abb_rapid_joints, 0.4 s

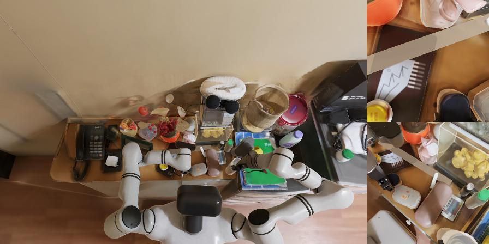R joints 42 47 -88 -121 -73 -97 199, 261 -209 235, 19 20 -96, 71 -70 -1, 46. L joints -72 -101 133 95 112 94 -258, 254 42 47, 3 0 -100, -19 -98 0, 44. Camera 23 34 1190, 42 2 -91, 5 -100 0
T_ROB_R: MoveAbsJ [42.2,46.8,-88.3,-121.4,-73.2,-97.1,199.1], vmax, fine, tool0;
T_ROB_R: g_MoveTo 46.1;
T_ROB_L: MoveAbsJ [-71.9,-100.6,132.7,95.1,112.1,94.0,-258.1], vmax, fine, tool0;
T_ROB_L: g_MoveTo 44.2;

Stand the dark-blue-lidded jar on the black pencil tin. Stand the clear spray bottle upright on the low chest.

T_ROB_R: MoveAbsJ [47.5,40.0,-83.5,-112.5,-64.8,-103.4,198.1], vmax, fine, tool0;
T_ROB_R: g_MoveTo 35.2;
T_ROB_L: g_MoveTo 34.8;
